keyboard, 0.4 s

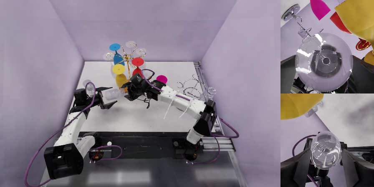R -98 612 382, -52 70 49, 33 69 -64, 56. L -182 649 376, 72 36 59, -28 -63 72, 91. Camera 858, 0 86 51, 100 0 0

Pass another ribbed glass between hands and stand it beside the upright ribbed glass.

R> r1 x11
